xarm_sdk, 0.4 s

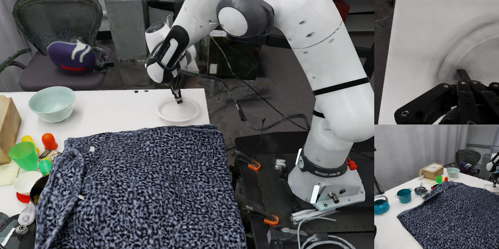R 401 -426 19, -22 -12 -97, -20 98 -7, 0. Camera 402 586 779, -2 -75 -66, -100 3 0
arm.set_servo_cartesian([400.7, -426.0, 18.5, -175.8, -14.0, -169.4])
arm.set_gripper_position(0)

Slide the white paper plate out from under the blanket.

arm.set_servo_cartesian([390.9, -438.3, 20.8, -170.8, -14.4, -170.5])
